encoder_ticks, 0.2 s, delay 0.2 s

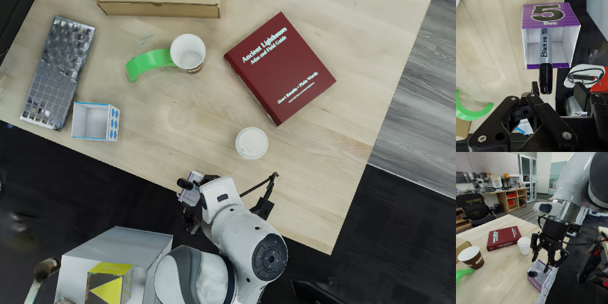R joints 19 14 20 -131 51 163 -82, 469 387 151, 13 46 -88, -96 28 1, 51. Camera 552 320 1026, 4 1 -100, 21 -98 0
2270,2203,2271,557,2625,3902,1109,51

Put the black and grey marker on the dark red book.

2218,2246,2334,586,2785,3931,939,51
